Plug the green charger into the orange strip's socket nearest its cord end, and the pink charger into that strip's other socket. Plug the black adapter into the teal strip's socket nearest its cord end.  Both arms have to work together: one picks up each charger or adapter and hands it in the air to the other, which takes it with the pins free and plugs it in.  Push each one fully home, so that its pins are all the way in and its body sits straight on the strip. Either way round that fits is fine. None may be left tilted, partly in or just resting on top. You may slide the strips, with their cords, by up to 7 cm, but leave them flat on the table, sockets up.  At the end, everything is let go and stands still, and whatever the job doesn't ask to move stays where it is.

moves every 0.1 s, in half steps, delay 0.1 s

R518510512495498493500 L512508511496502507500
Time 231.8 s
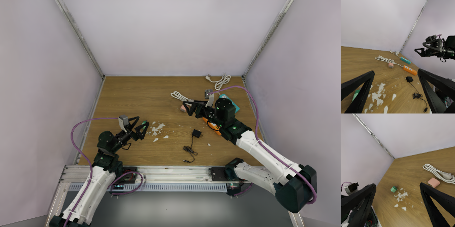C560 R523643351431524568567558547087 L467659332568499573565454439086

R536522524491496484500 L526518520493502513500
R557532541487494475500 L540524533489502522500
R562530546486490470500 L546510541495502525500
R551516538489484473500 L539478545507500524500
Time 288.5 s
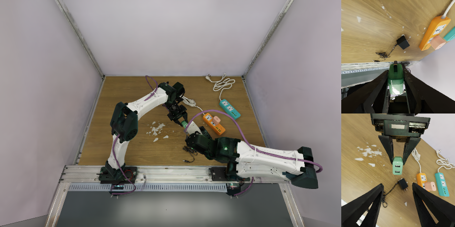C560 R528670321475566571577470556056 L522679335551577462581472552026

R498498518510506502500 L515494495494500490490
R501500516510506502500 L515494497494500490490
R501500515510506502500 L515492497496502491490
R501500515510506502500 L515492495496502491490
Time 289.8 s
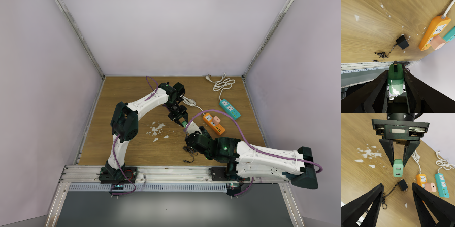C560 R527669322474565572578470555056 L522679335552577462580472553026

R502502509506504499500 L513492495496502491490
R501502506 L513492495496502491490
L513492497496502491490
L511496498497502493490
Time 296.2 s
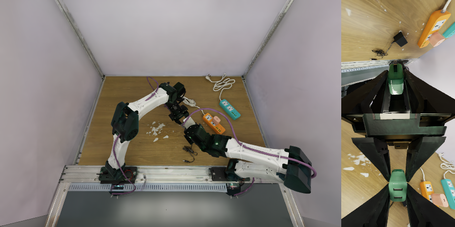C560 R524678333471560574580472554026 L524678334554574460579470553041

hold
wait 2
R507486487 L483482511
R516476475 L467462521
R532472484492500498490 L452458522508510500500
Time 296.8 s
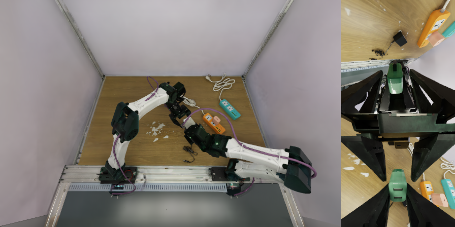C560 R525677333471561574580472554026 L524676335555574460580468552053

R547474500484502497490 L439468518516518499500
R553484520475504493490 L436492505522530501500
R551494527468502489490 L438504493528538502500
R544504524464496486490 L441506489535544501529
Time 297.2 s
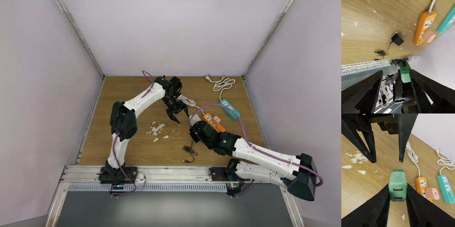C560 R533673335475566571582476551026 L519672338554575462583461540053

R536510522462492486490 L439506491539544500529
R534514522460490485490 L437508490539546500519
R532514521460490487490 L435506488541546501500
R530510521460490487490 L439504489541546499500
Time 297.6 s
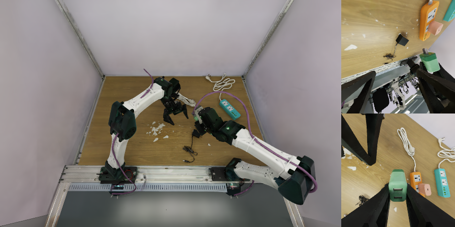C560 R541674341481579558582480553026 L514675337548579463587454515081

R530510521459490489490 L439508489541548499500
R533510519459490489490 L443510490541548499500
R535510520459490489490 L446514493541548499500
R537510518459490489490 L455518492542548497500
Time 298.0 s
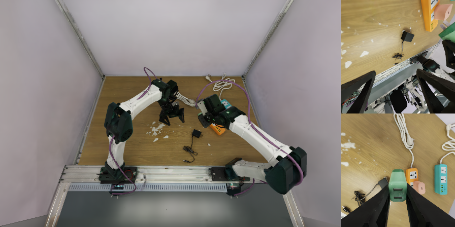C560 R547675348486589544582486555026 L508677334542584464587452489081

R537508518459490491490 L462520494544550497500
R537510516459492491490 L477520493544552497500
R538510514459492491490 L490520492544552497500
R538512514457492491490 L502518492542554497500
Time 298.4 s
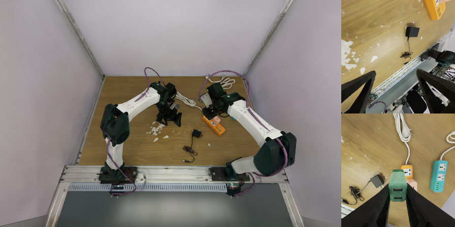C560 R553676353490595530582490557026 L505681334537587468582453467081

R538514512457494491490 L510518492541554499500
R541518511455494490490 L513512497541552499500
R540522506455494490490 L513512499541552499500
R533524497460494494490 L514514501539552500500
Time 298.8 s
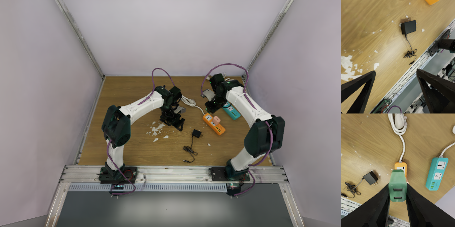C560 R560678360495599514582496557026 L508684331533591473568458441081

R525526489468494495490 L514514503536552502500
R517520479476494497490 L516514503536552504500
R509514479484496501490 L519514506536552504500
R503506484487496501490 L524516511536552504500
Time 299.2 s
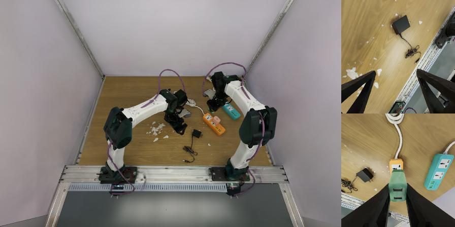C560 R564682362498600503581500558026 L512685329528594478550466420081

R501504488491498502490 L526518514536552504500
R499504487491498502490 L525518516534552505500
R499504487491498502490 L524516513534552505500
R499504487491498502490 L526514514534552505500
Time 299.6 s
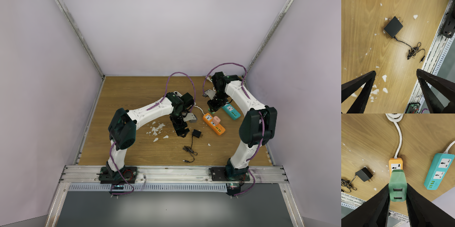C560 R565682362498600503581500559026 L516687329523596484528477407081

R499504487491498502490 L524514511534554505500
R497504487491498502490 L526514514533554507500
R497504487491498502490 L526514514533554507500
R497504487492498500490 L526514514533554509500
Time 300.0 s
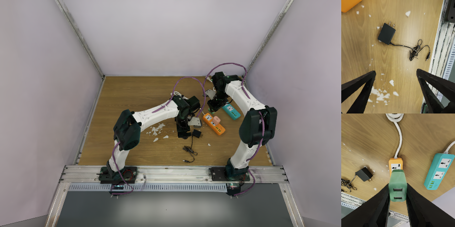C560 R565682362498600503581500559026 L522689328519598490500490400081

R499504487492498500490 L524514513533554509500
R499504487492498500490 L526512514533554509500
R499502487492498500490 L524512513530550511500
R499504487492498500490 L515510516525538507500
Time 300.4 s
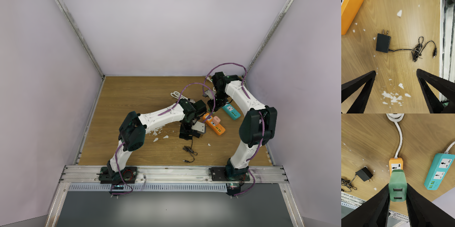C560 R565682362498600503581500559026 L526690328515599496478500403081

R498502489492498500490 L513508517523534509500
R498502489492498500490 L507508516521530509500
R498502489492498500490 L511506515523530509500
R498502489494498501490 L505508513519524508500
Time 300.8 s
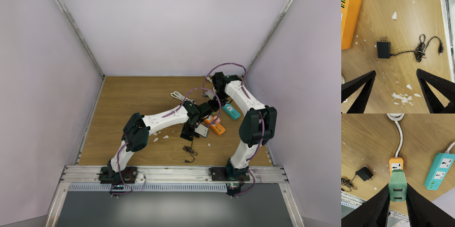C560 R565683361498600502581500559026 L529691328513599501461506408081

R498500491494498501490 L506506510519524508500
R498500491494500501490 L508506510517524508500
R498500491494500501490 L507504514517520508500
R498500491494500501490 L505504513515514507500
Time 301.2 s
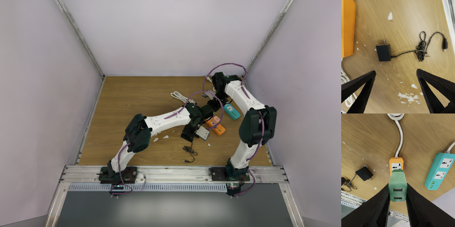C560 R565683361498600502581501559026 L532692328512599505449510414081

R498500491494500501490 L497504512513508507500
R498500491494500501490 L493502513511504506500
R498500491 L491502512509502506500
R497500493 L492502510509502506500
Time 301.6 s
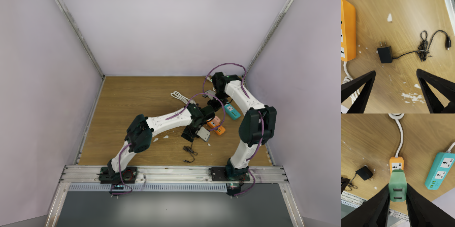C560 R565683361498600500581501559026 L532692328511599506446511417081

R497500495 L494502511507500504500
L494502511507500504500
L494502511507500504500
L494502511507500504500
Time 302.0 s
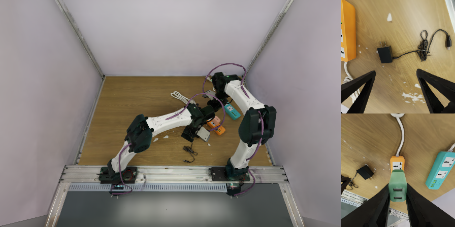C560 R565683360498600499581502559026 L532692328511599506445511417081

L494502511507500504500
L494502511507498504500
L494502511507498504500
L494502509507498504500
L494502509505498503500
L494502507505498503500
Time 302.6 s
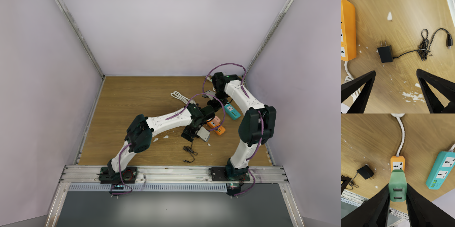C560 R565683360498600499581502559026 L532692329511599507446512417081

L494502507505500503500
L494502507505498503500
L494502507505498503500
L494502507
L494502507
L494502507
L495502505
L497502503
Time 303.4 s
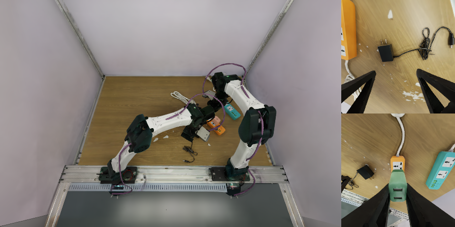C560 R564683360498600499581502559026 L532692329510599509446513417081

hold
hold
hold
hold
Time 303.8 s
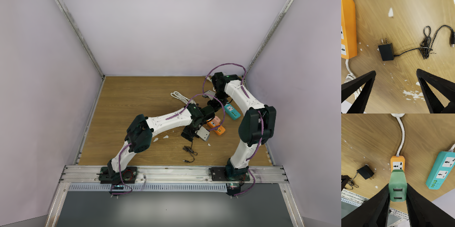C560 R564683360498600499581502559026 L532692330509599510446513417081

R503508505
R507516508
R506530510
R506538511500500498490
R506536510
R507540504
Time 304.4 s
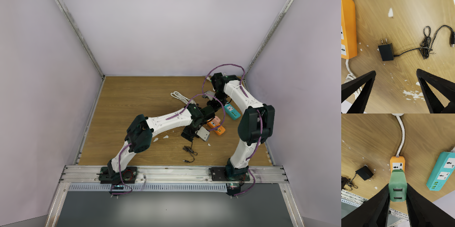C560 R564685361498600498581503559026 L532692330509599510445513417081

R508540502
R508538500
R508536500
R508528502
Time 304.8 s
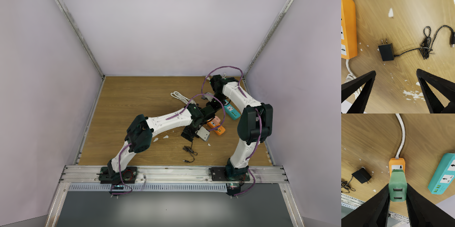C560 R564689361498600498581503559026 L532692330509599510446513417081

R508528500
R508528500
R509528498
R509526498
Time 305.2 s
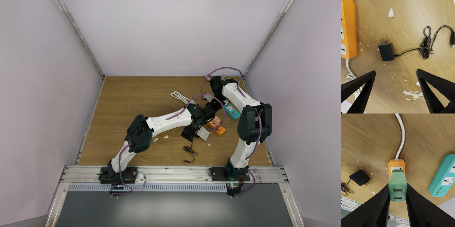C560 R564691362498600499581503559026 L532692330509599510446513417081

R509524498
R509522498
R509520496
R507516495
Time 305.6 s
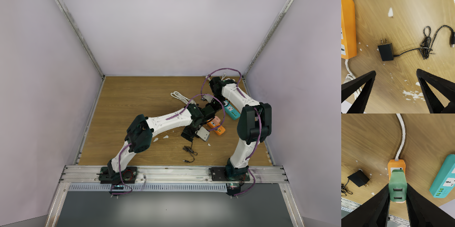C560 R564692362498600498581503559026 L532692330509599510446513417081

R509516496
R509516496
R509516496
R510516494
R508514493
R508514493
R510514494
R509514496
R507514495
R509514496
R509514496
R507514495
R507514495
R507514495
R509514496
R509514496
R507512495
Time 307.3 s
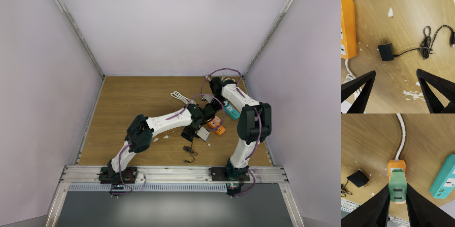C560 R564693362498600498581503559026 L532692330509599510446513417081

R509510498
R507510497
R507510497
R509510496
R509510496
R511506496499500496490
R515500499501500494490
R515502499
R514506501
R514508501
R514510501
R512510501
R513508499
R513506499
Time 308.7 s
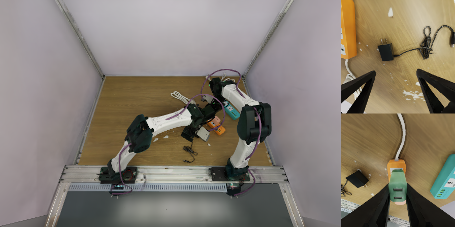C560 R565693361498600498581502559026 L532692330509599510446513417081

R513506499
R513506499
R513506499
R513506499
R513506499
R511506498
R510504500
R509504498
R509504498
R509504498
R509504498
R508502500
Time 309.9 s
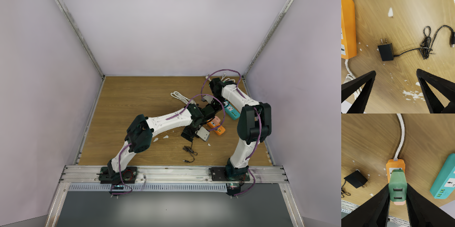C560 R565694361499600498581502559026 L532692330509599510446513417081

R506502499
R506500501
R506500501
R504500501
R504500501
R504500501
R504500501
R504500501
R504500499
hold
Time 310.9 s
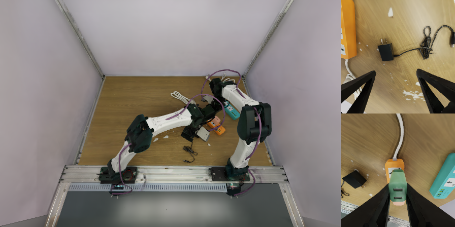C560 R566694361500600499581501559026 L532692330509599510446513417081

hold
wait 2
R502500500
R502502500
R500504500
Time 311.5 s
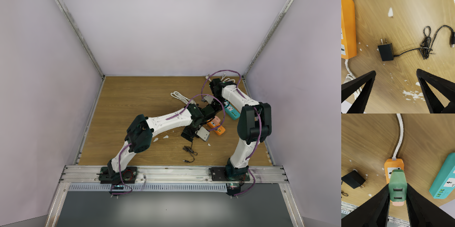C560 R566695361500600499581501559026 L532692330509599510446513417081

R500506500
R500506500
R500508500
R500512498
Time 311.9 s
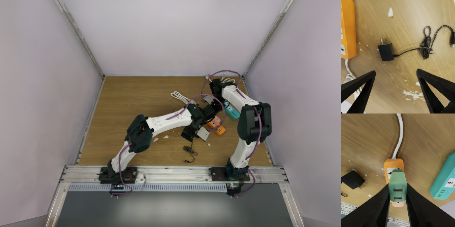C560 R566695361500600499581501559026 L532692330509599510446513417081

R500516498
R500500500
hold
hold
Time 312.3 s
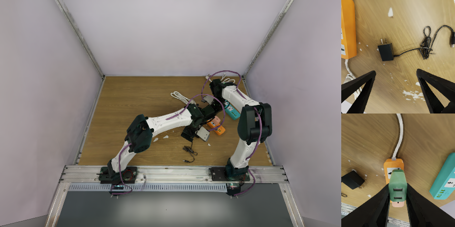C560 R566695361500600499580501559026 L532692330509599510446513417081

hold
R499500504502504500490
R499500506502506500490
R496498507502500500490
R497498505500492500490
R496498507500500500490
R496498509500506500490
R494498511502502500490
R494502511502496500490
R494504511502500500490
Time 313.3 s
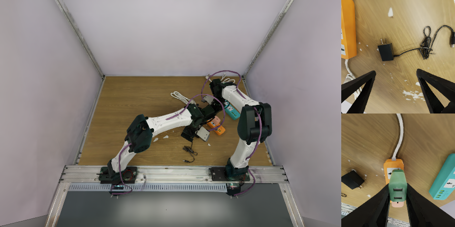C560 R566695361500600499580501560026 L532692330509599510446513417081

R491508512502506500490
R492510510500504500490
R492510510
R492510510
R492510510
R495510505
R498506502
hold
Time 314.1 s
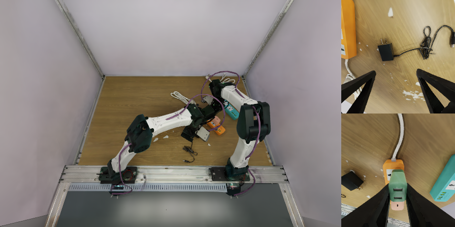C560 R566697362500600498580501560026 L532693330509599510446513417081

R498502500
R498506500
R498510500
R500500500500500500490
R500500500
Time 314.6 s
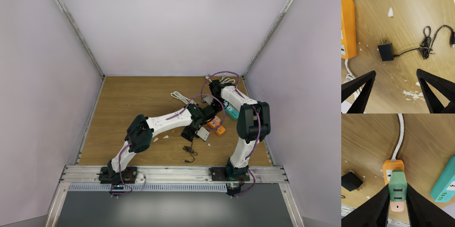C560 R566698362500600498580501560026 L532693330509599510446513417081

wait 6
R500506502
R500514502
R500522500
R500530500
R500536500498500500490
R500542502
R500548502
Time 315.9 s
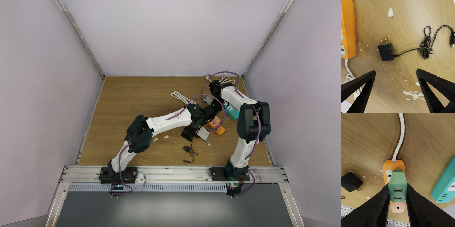C560 R566698362500600498580501560026 L532693330509599510446513417081

R500554502
R502560502496502499490
R500564502
R500568502
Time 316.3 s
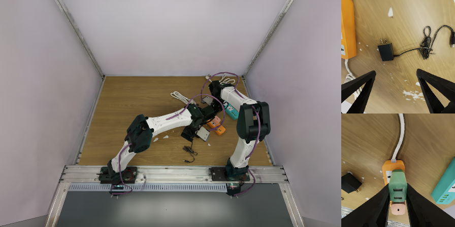C560 R566699362500600498580501560027 L532693330509599510446513417081

R500500500500500500490
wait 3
R500502500500500500525
R500502500500500500525
R500502500500500500521
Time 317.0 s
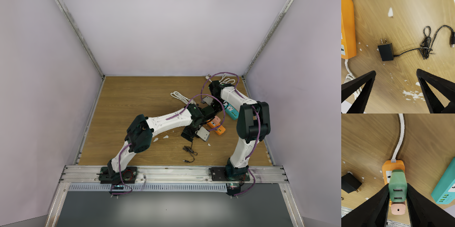C560 R566699362500600498580501560039 L532693330509599510446513417081

hold
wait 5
R500482498
R500462498
R507434497 L510504502500498502500
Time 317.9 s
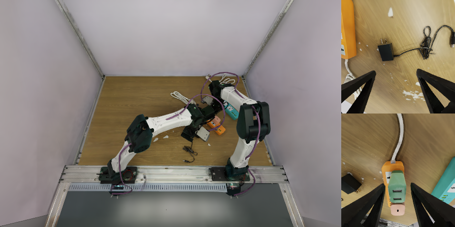C560 R566699362500600499580501560050 L532693330509599510446513417081

R511408496 L520508504498494502500
R511416494 L522506505498494502500
R540432478 L531504507498490502500
R562446466 L538500504498486502500
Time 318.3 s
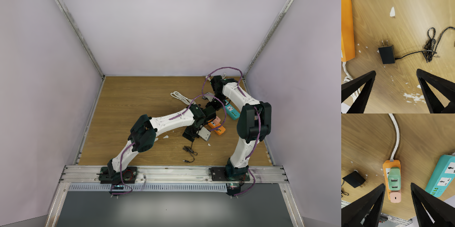C560 R567691364500600499581500559050 L534695331508599509447512416081

R562456466 L536496504500486502500
R570464462 L534506503497484503500
R569474457498494500500 L524514501496484507500
R558482459496492501500 L520510502497484505500
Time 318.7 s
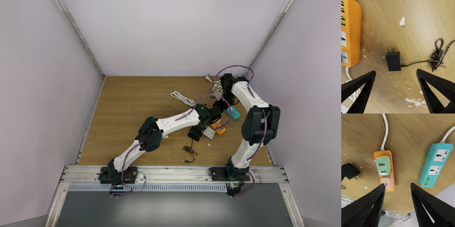C560 R578686361500600500582500557050 L541698332507599509452511413081

R563478463498494502500 L510518502499486506500
R556478467500492500500 L498522498499488506500
R553480464500492500500 L498520500499490504500
R537480469500492500500 L502512502502494502500
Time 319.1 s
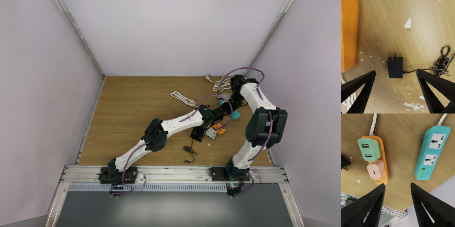C560 R589685358500600499582500557050 L543702332504600507456508411081

R518482475500492502500 L503520503
R502484482500492502500 L505526505
R496486483500494502500 L505528505
R496486483 L505530505
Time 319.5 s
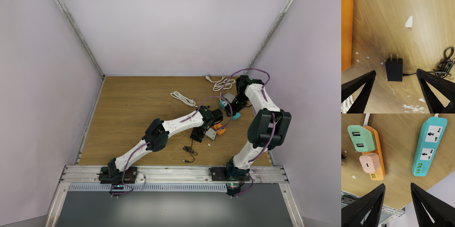C560 R591685357500600499581500558050 L542704332503600507457508410081

R496486483 L505524505
R496486483 L507518508
R495486485 L509518508
R497486487 L505520507
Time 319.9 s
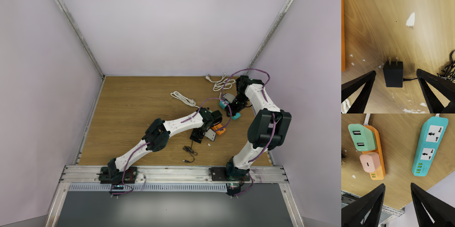C560 R591685356500600499581500559050 L543708332503600507457508410081

R498492491 L505518505
R497498493 L503518505
R497500495 L503512505
R499500496 L503508505
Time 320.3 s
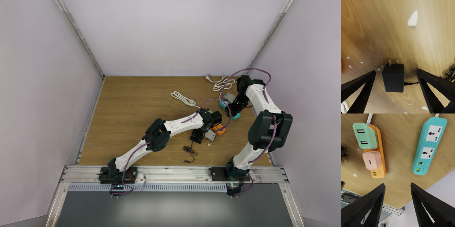C560 R591683355501600500580500559050 L543710333503600507457508410081

R499500496 L503506505
R499500496 L503504505
R499498496 L503504505
R499500496 L503504505
R499498496 L503502505
R499500496 L503502505
R499500496 L503502505
L503502505
L503502505
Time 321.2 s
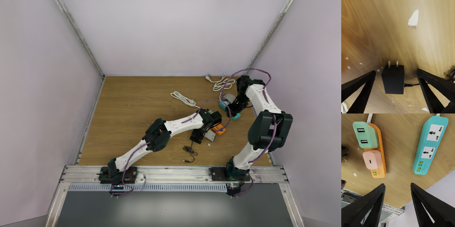C560 R591683355500600499580500560050 L543710333503600507457508410081

L503502505
L503502505
L503502505
L503502505
L503502505
L503502505
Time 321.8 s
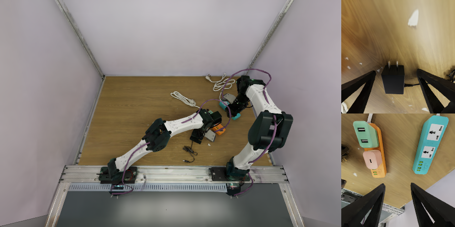C560 R591683355500600499580500560050 L543710333503600507457508410081

L503502505
L503502505500498498460
L503502505500498498460
L503502503500498498460
L504502501502498498479
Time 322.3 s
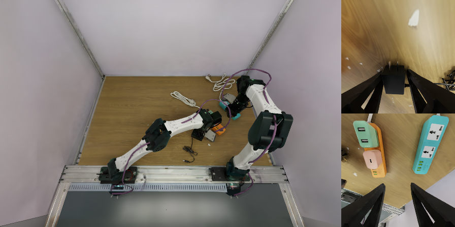C560 R591683355500600499580500560050 L543711333503600507457508410040

L502502500500498500484
L502502502500498500485
L499502504500498500485
L502502502502498500485
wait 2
R500500500500500500505 L497474503
R500500500500500500505 L493448503
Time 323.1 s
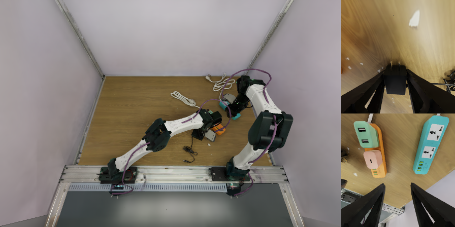C560 R591683355500600499580500560051 L543711333503600507457508410037

L493432503497484497490
L493420503495470493490
L490424500491456492490
L483434494487448493490
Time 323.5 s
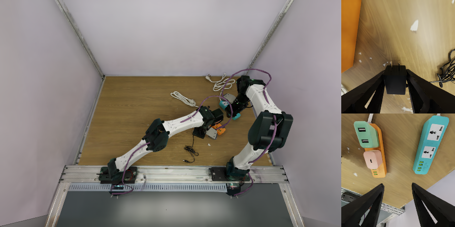C560 R591683355500600499580500560054 L544704333505600508463510408037

L480432496486444491490
L482430500484442490490
L477426503484440488490
L479416504486440487490
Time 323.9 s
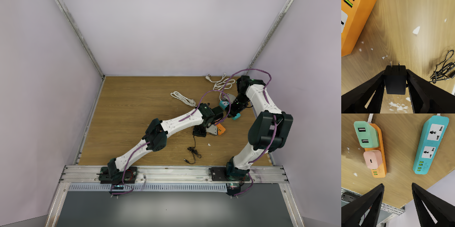C560 R591683355500600499580500560054 L542698332505600505486505401037

L471426500484440488490
L466418497485440486490
L464410498487440485490
L459402499488440481490
